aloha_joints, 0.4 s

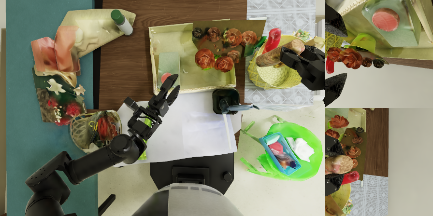R joints -2 -72 -2 -125 -107 44 -34, 485 -291 345, 68 22 -70, 16 -98 -15, 31. L joints -13 50 -64 -117 145 -28 -6, 428 46 175, 78 -53 -35, 42 3 91, 75. Camera 303 -6 934, 2 15 -99, 0 -99 -15
[-0.223, 0.866, -1.116, -2.036, 2.531, -0.487, -0.108, 0.81, -0.032, -1.265, -0.040, -2.175, -1.859, 0.770, -0.585, 0.34]

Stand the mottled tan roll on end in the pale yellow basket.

[-0.246, 0.928, -1.120, -2.048, 2.487, -0.430, -0.007, 0.83, -0.026, -1.278, -0.035, -2.160, -1.830, 0.783, -0.553, 0.26]
